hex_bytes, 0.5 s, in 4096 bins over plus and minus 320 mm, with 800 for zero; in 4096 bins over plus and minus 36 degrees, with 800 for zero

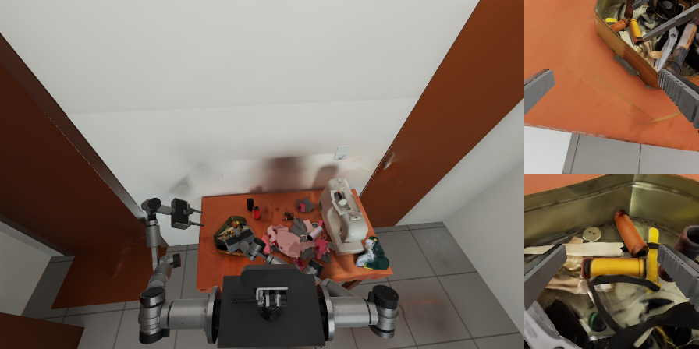R -163 1230 598, -39 58 72, 88 0 47, 70. L -343 1122 617, 66 73 18, 27 0 -96, 79. Camera 1274, 1 76 65, 100 -1 0

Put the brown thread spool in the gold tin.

87E7FA7787FE8047FC3CF80080080080080080022A
